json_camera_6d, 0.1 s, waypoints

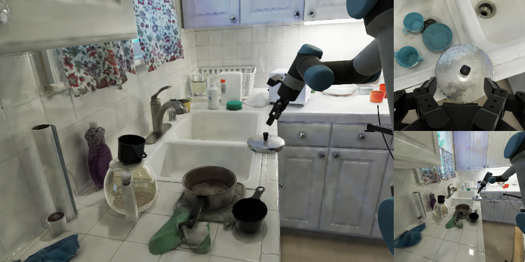R 303 -46 1066, -29 78 55, 56 -33 76, 72. Camera 492, -6 -93 -36
{"arm": {"position": [0.303, -0.046, 1.066], "rotation": [-0.777, -0.532, 0.337, 0.558, -0.333, 0.760], "gripper": 0.072}}

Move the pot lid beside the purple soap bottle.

{"arm": {"position": [0.295, -0.028, 1.082], "rotation": [-0.638, -0.599, 0.484, 0.736, -0.288, 0.613], "gripper": 0.061}}
